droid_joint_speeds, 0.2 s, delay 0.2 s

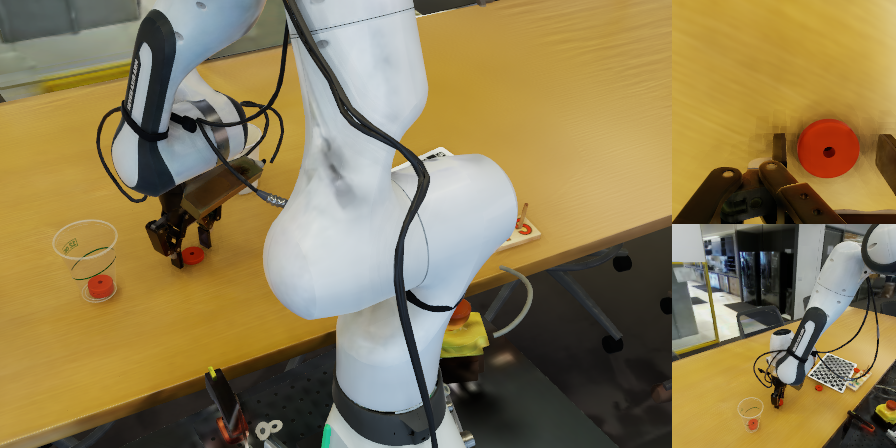R joints 1 25 5 -138 -8 163 -10, 487 61 14, 0 0 -100, -40 92 0, 59. Camera -465 319 832, 69 -38 -62, -49 -87 -1

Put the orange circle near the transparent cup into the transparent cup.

[0.00, 0.00, 0.00, 0.00, 0.00, 0.00, 0.00, 0.99]
